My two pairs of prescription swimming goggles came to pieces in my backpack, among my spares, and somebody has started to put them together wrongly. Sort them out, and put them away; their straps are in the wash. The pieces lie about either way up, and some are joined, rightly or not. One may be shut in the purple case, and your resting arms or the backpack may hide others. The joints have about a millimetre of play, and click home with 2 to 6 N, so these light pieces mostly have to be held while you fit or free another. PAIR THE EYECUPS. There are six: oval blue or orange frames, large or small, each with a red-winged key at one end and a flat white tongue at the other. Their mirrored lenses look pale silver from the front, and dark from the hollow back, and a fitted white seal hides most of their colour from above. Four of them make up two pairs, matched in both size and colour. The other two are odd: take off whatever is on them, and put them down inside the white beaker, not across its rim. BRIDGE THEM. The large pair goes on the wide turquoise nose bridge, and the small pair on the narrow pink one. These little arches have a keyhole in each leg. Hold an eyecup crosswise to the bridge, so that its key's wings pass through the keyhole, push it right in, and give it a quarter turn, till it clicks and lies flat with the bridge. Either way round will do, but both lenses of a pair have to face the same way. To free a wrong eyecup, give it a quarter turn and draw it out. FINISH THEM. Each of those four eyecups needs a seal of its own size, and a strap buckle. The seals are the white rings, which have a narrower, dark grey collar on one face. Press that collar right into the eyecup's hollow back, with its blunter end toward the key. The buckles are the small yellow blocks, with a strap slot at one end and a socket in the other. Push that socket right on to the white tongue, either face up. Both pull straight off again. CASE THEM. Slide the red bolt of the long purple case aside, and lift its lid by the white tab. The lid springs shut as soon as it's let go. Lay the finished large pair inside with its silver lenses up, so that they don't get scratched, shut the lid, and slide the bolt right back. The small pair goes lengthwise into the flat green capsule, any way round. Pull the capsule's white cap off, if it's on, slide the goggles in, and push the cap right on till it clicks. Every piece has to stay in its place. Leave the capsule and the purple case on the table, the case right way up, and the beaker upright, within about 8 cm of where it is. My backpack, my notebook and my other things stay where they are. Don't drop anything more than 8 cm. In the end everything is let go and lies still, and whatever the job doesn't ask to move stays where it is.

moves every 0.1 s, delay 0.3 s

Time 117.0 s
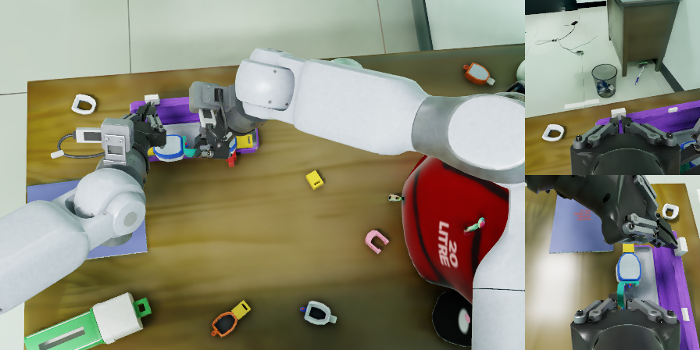C574 R469799346455589497492500600011e570688309 L449788366507562578600501491006e381701255

R499502505
R499504508500499501490
R500507512
R501509514500500502490
R500506509
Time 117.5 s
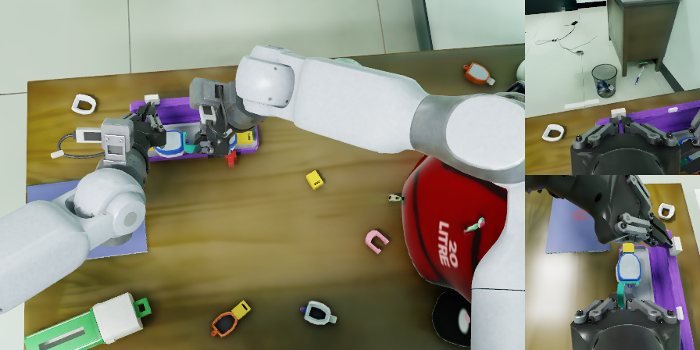C574 R468799348454589496491500600011e569689309 L449788366507562578600501491006e381701255

R501507504
R500508501
R500510500e502513500
R501509499e503513500
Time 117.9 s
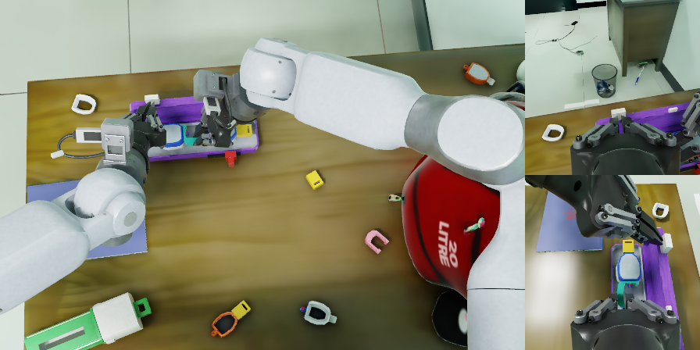C574 R468801352453588497492499600011e568692310 L449788366507562578600501491006e381701255

R499507499
R499505500
R499506500
R499507500
